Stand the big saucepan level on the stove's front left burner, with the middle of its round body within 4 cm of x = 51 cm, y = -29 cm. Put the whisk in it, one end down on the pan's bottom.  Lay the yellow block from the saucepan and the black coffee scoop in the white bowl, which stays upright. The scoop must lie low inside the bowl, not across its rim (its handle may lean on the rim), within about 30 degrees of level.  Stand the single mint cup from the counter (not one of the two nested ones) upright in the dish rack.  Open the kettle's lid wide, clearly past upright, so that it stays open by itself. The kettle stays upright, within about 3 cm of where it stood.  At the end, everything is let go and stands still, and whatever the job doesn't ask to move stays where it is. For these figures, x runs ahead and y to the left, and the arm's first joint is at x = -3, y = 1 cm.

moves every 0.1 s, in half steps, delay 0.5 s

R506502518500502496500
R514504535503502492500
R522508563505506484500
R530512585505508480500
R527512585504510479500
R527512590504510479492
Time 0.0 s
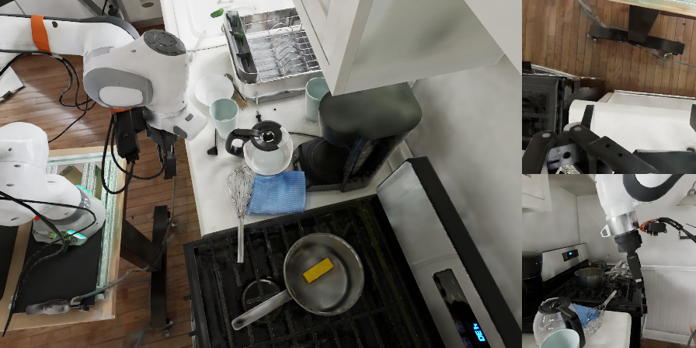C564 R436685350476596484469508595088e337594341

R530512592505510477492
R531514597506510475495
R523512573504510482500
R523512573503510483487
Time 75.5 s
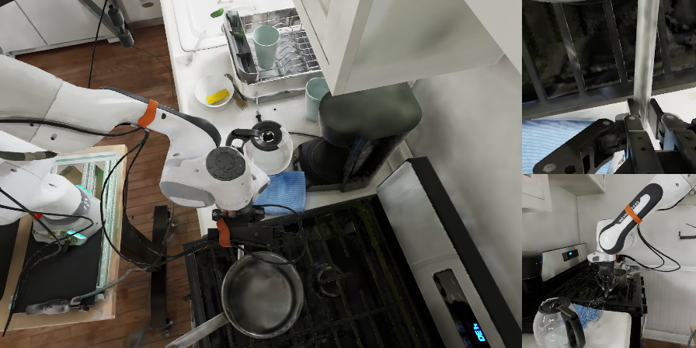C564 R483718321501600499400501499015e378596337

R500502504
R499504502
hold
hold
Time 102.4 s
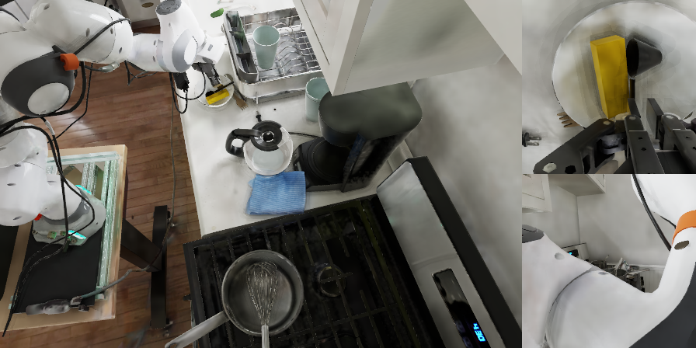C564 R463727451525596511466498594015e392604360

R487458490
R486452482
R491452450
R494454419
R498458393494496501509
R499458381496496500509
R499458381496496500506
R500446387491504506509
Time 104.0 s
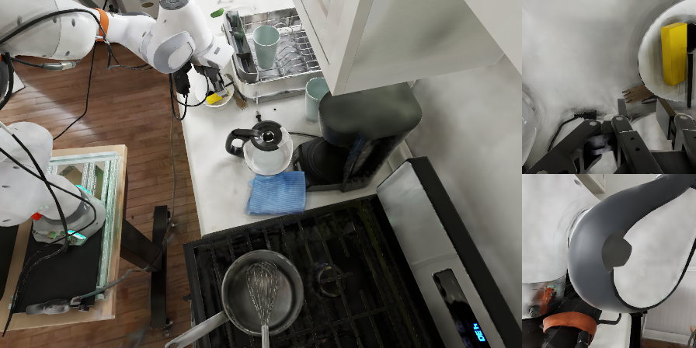C564 R470705427518598506476498597038e373595354

R482504496500500512500
R483504494500500512500
R483502494501500510500
R488500497500500507500
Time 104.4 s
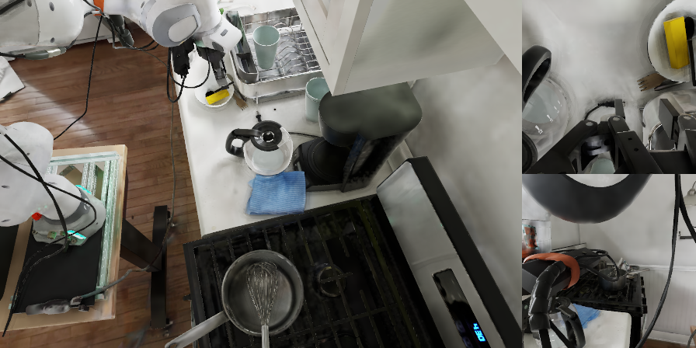C564 R472692424512599501483501598038e371595354

R492498497
R496498500
R496498502
hold
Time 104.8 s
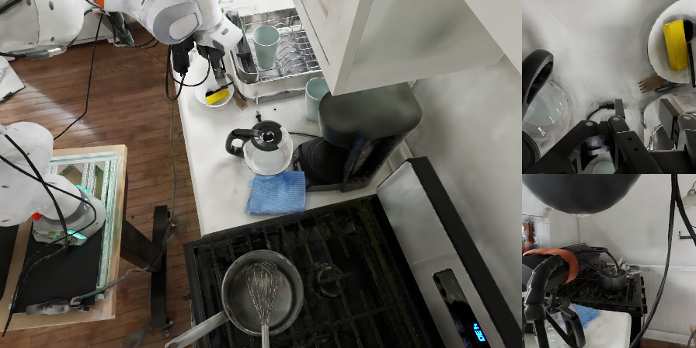C564 R470692423509600501484500599038e371595353

hold
hold
hold
hold
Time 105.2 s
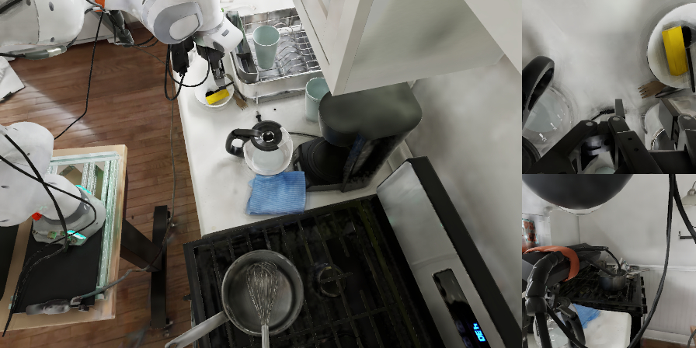C564 R469692423507600501483500599038e371595353

R503500495e501500498
R510500485501504503500e507502497
R519500469502508508500e515502495
R530500452503512514500e526506493
R539504437503516518500e537508490
R545508427503520521500e547512492
R550512420502522523500e553514495
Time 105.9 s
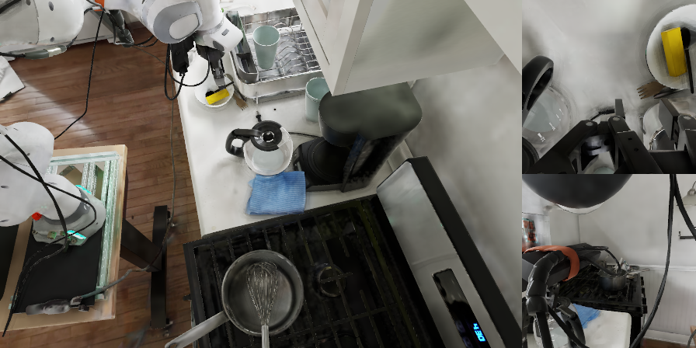C564 R469692423506600501483500599038e372595353

R548516419501522524500e555516499
R542518420501522524500e554518508
R540516424500520523500e551520513
R537512426497520520500e544518516
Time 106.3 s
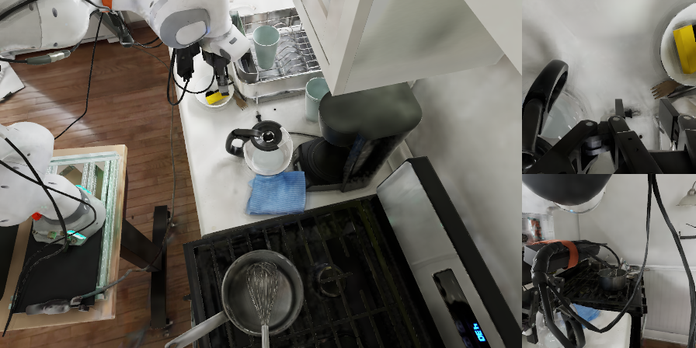C564 R474692413499600501491498600038e375595352

R534506434495518516500e538518519
R530502444494516513500e532516520
R524500458495512508500e526514519
R519500474497508505500e518510516
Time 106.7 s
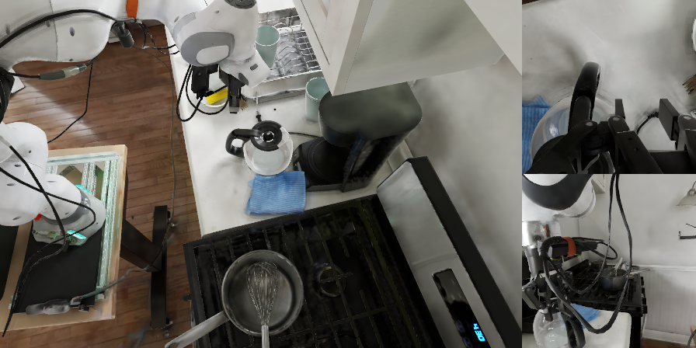C564 R480694398486599504503497600038e381597351

R514500490496504502500e513508513
R509500496
R507500500
R507502500
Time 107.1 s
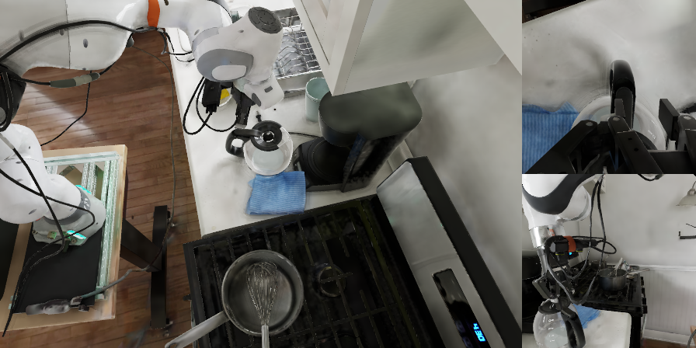C564 R483694388479598504512499599038e385599352

R507502500
R508502498
R506502499
R506502499
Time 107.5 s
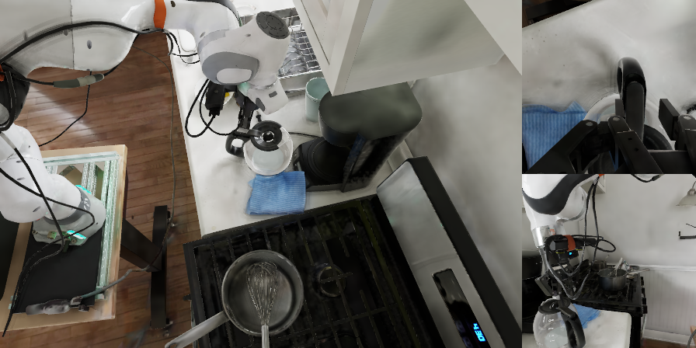C564 R484694386477597504513499599038e387600353

hold
hold
hold
hold
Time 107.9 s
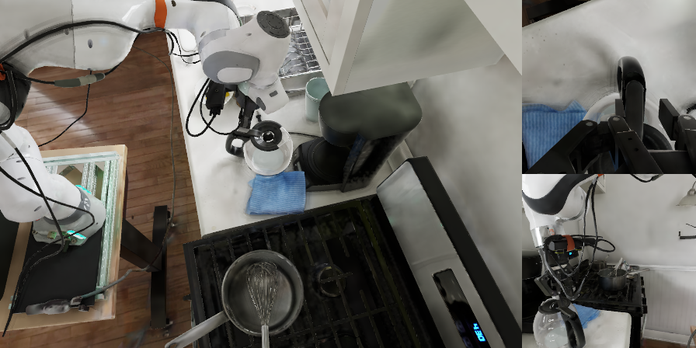C564 R485694386478597503513500599038e387600353

hold
R498510499501504498500
R497520498499506497500
R498530499500504496500
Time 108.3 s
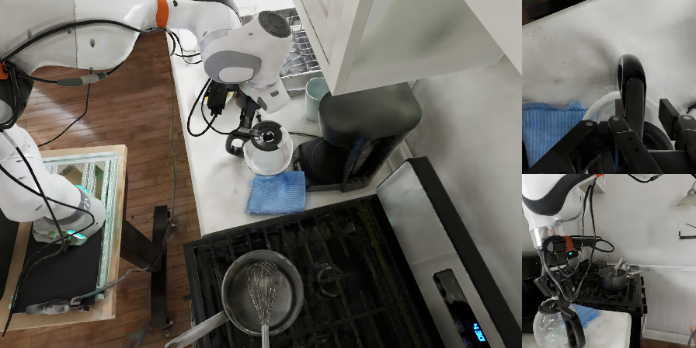C564 R485695386478597503513500599038e388600354

R498536499
R502538501
R502536501
R502528501
R502524501
R503524502
R503526502
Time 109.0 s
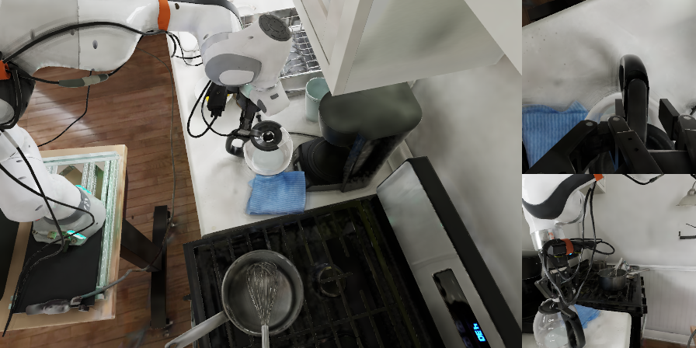C564 R485698386477597502514501599038e388601354

R503524502
R501520503
R501516503
R501512503
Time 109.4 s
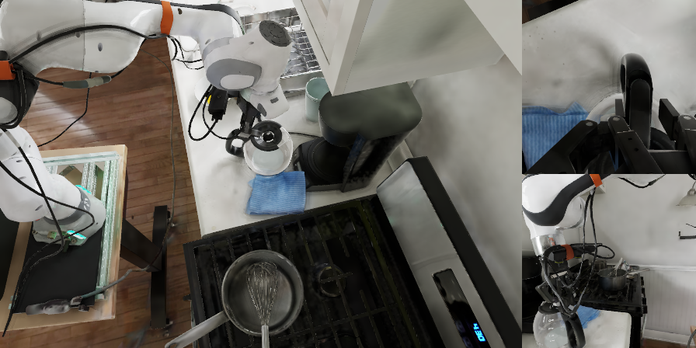C564 R485700386477597502514501599038e389601355

R501510503
R501510503503502495462
R499508502502502497462
R496504502501500498466
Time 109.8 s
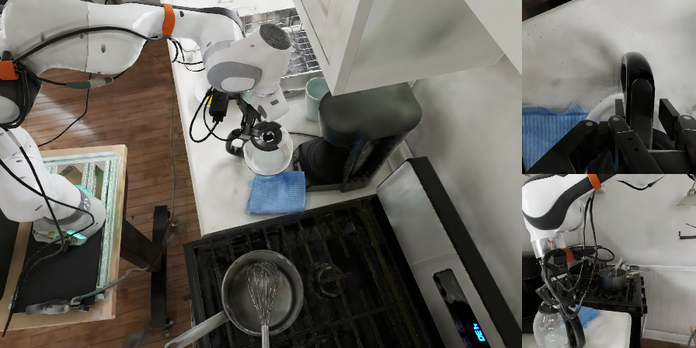C564 R485702385477597502515502599038e389601355

R494500501501500498472
R494500501501500498472
R496500502501500498472
hold
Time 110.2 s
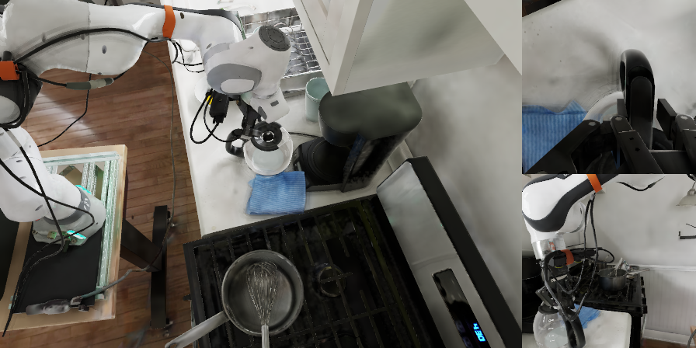C564 R486703386479598502515501599028e389601355

hold
hold
hold
hold
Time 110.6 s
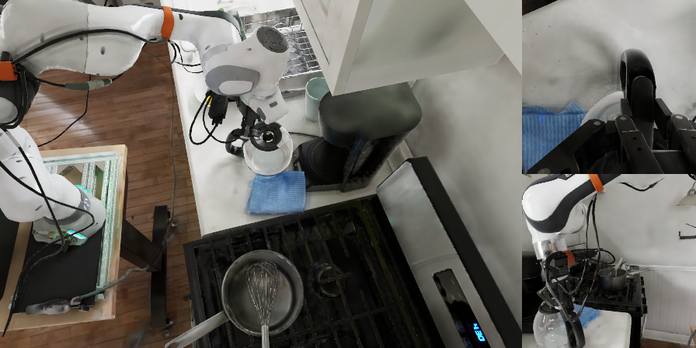C564 R486703386480598503515500599028e389601354

hold
hold
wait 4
R501500498499500502514
R501500498499500502510
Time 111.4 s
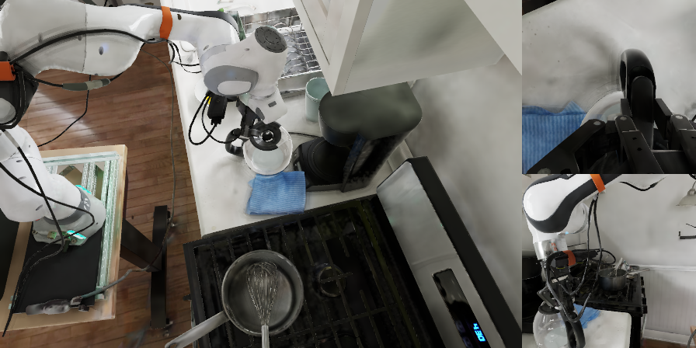C564 R485703386480598503515500599028e388601354

R501500498499500502510
hold
R502500497
R503500495
R503500495
R503500495
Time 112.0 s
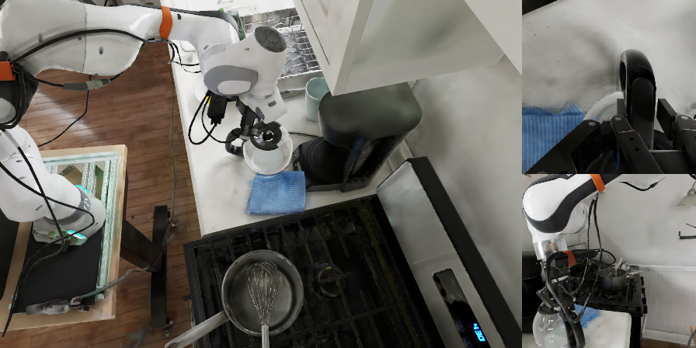C564 R485704386480598503515500599038e388601354

R503498495
R502498497
R502496497
R501492498
R501490498
R500492500
R500494500
R500496500
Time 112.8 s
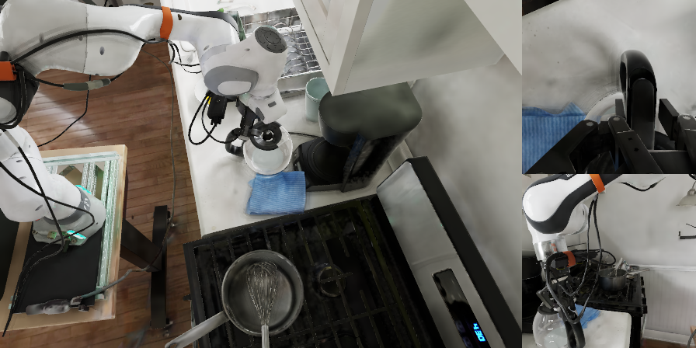C564 R485704386479598503515500599038e388601354

hold
R500498500500500500462
R500498500500500500462
R500498500500500500466
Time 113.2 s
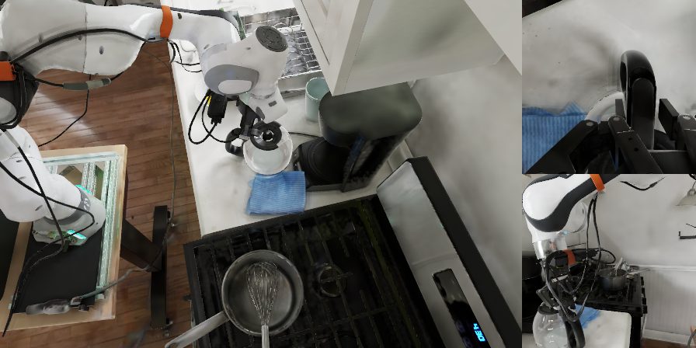C564 R485703386479598503515500599038e388601354

R500498500500500500476
R498498499500500500480
R498498499500500500480
R498498499500500500480
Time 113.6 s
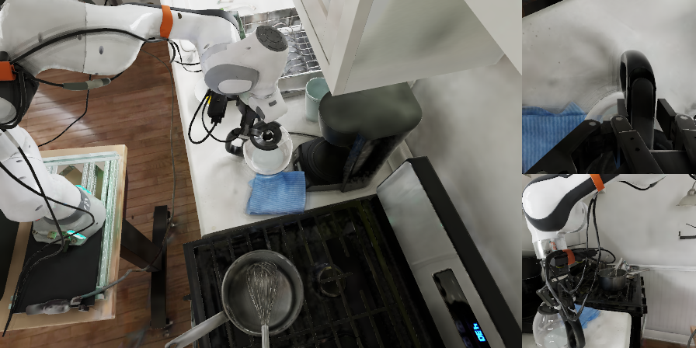C564 R485703386479598503515500599024e388601354

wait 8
R500498500500500496490
R500498500499500490490
R498496499497500482490
R497498501497500475490
R493498503495500466490
R490498505495498459490
R484498507495498455490
R481498507496498453490
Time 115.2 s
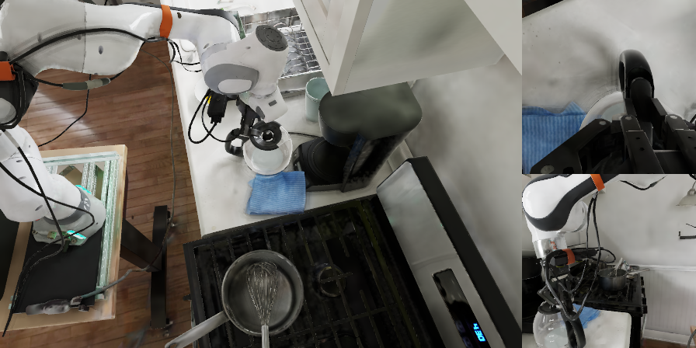C564 R486702386481598503515500599020e387600354

R477498507496498453490
R477498507496496453490
R476498509497496451490
R475498510497496451490
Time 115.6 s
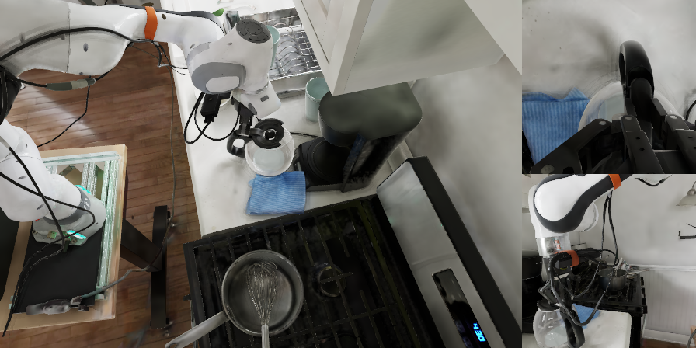C564 R487701385497600499516502599020e380597351

R472498511497496451490
R472500511498494454490
R472500511498494454490
R473498509500494455490
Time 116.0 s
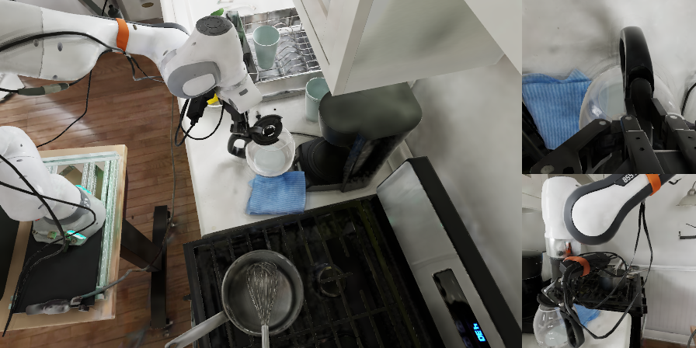C564 R487700385519598494517502599020e371594346

R472500511500494455490
R472500511499494457490
R473502514499492457490
R471502517499492460490
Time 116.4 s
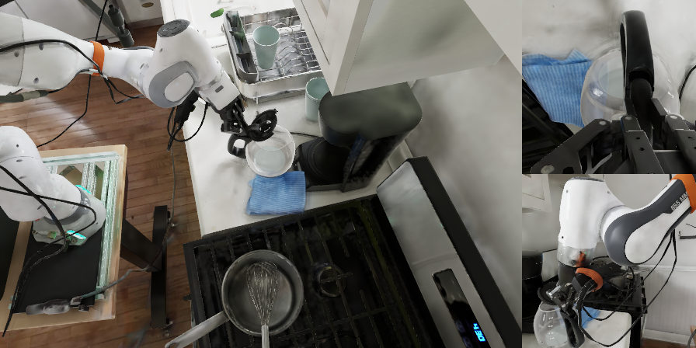C564 R486700385542590490518503598020e364593342

R470504519499492460490
R468506520498492461490
R467508519498492461490
R468506518495492462490
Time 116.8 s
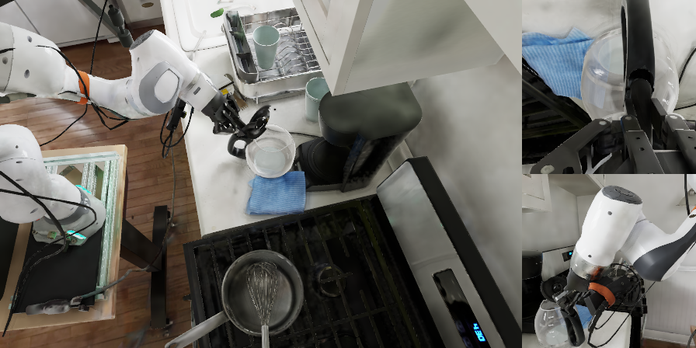C564 R485698384562577486519503598020e359592342

R466508517495492462490
R464510516495492462490
R463512517494492461490
R462516519493492462490
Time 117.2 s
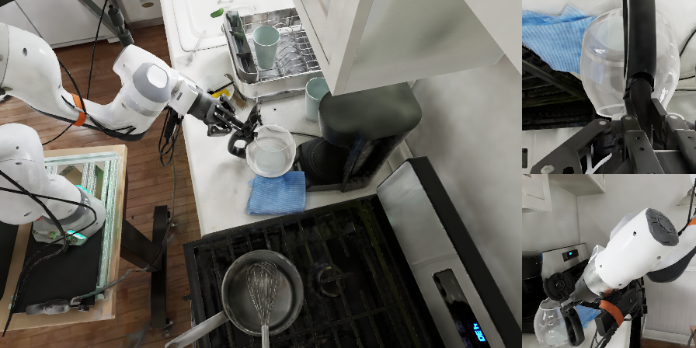C564 R485698385578560485518501598020e357592343

R462522519493492462490
R464528520492492464490
R467532519491492466490
R468536518491494466490
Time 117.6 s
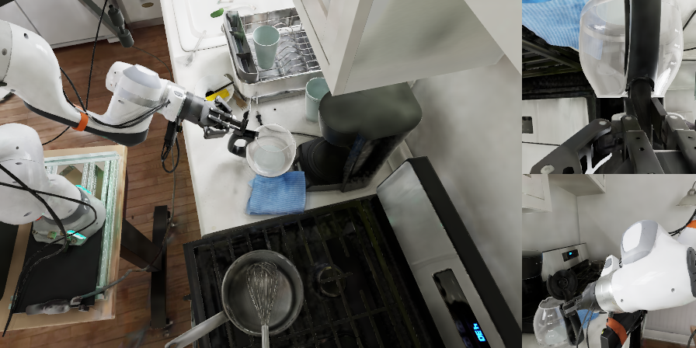C564 R484696384590540483518499598020e356592345

R471538517492494471490
R473540516491492476490
R476538516492492483490
R480532513491494485490
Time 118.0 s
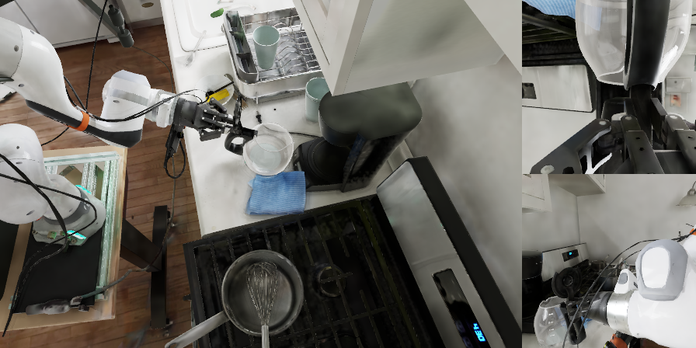C564 R482695385597518482518498598020e359593348

R483526513494494491490
R483522513493494496490
R484520511494494501490
R486516510496494502490
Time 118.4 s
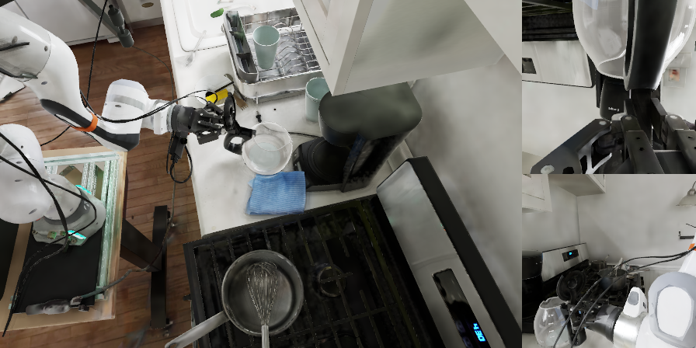C564 R480696386598501482518497598020e367594353

R486514510496494502490
R486514510496494502490
R486514508496496502490
R486512503
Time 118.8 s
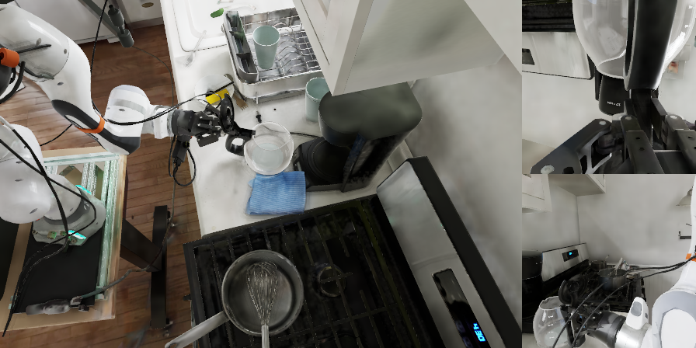C564 R480698386598496482518498598020e372595356

R491510499
R494508499
R497508498
R499506497
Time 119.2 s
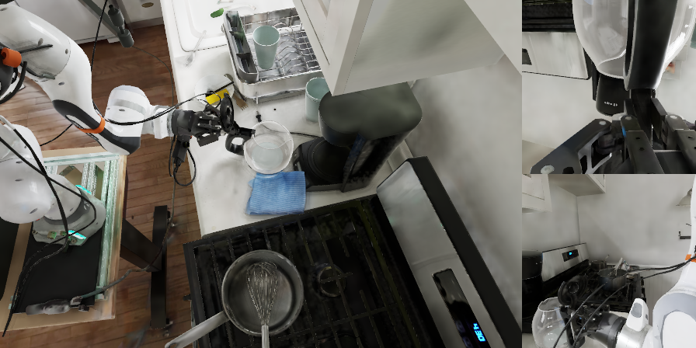C564 R479698387599496484516499599020e373596356

R499504497
R499504497
R501504498
hold
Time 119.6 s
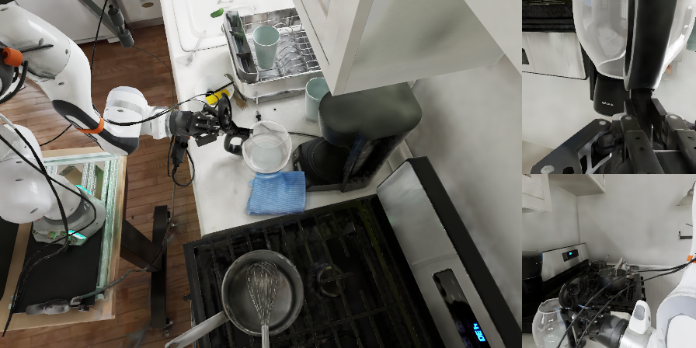C564 R478699387599496485515500599020e373596357

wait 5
R501500498500500500535
R501500498500500500535
R501500498500500500534
R501500498500500500525
R501500498500500500516
R501500498500500500506
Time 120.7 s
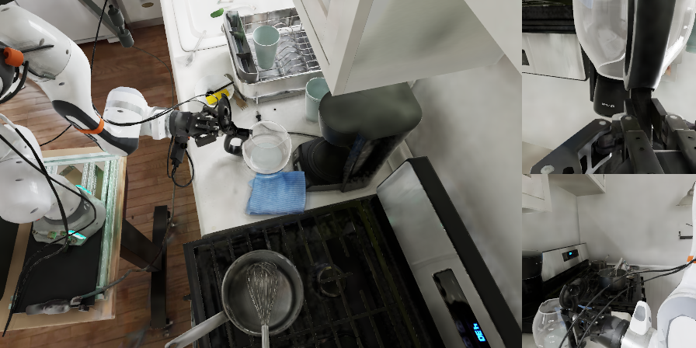C564 R478699387599496485515500599021e373596357

hold
hold
hold
hold
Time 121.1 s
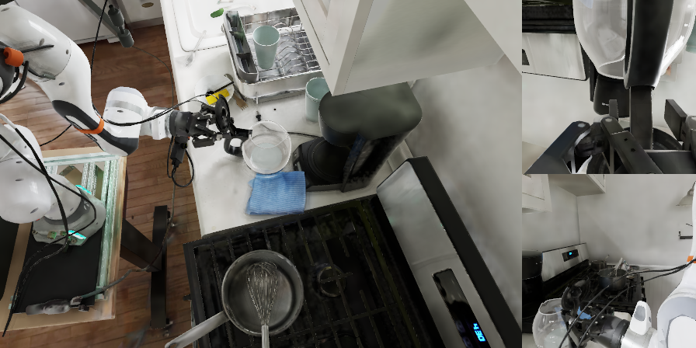C564 R478699387599496485515500599056e373596357

hold
hold
hold
R489504503500502500500
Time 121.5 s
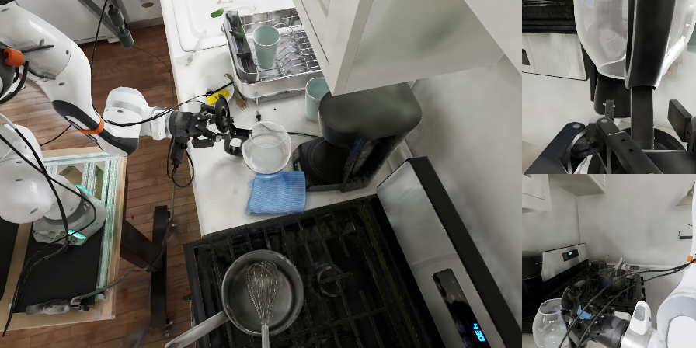C564 R478699387599496485515500599055e373596357

R478506505500504500500
R467506503501506506500
R458508502501508510500
R455502500502508515500
R457496501503508518500
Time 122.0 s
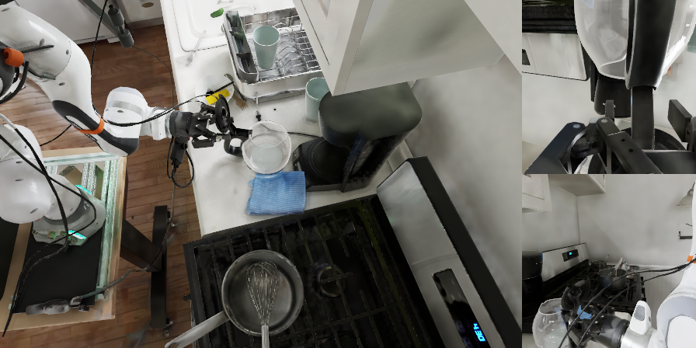C564 R478699387599496485515500599055e373596357

R461488502500506519500
R464484501501504517500
R464486501499504516500
R464488501499504516500
